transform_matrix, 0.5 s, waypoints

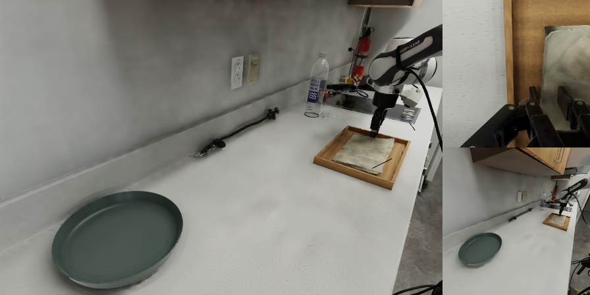R 518 -570 37, 0 -7 -100, -1 100 -7, 28. Camera 383 552 440, 55 -70 -45, -78 -63 3
matrix: -1.000 -0.012 0.005 0.518 -0.012 0.997 -0.071 -0.570 -0.004 -0.071 -0.997 0.037; gripper: 0.028

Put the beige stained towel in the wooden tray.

matrix: -1.000 -0.013 0.003 0.517 -0.013 0.997 -0.071 -0.542 -0.002 -0.071 -0.997 0.119
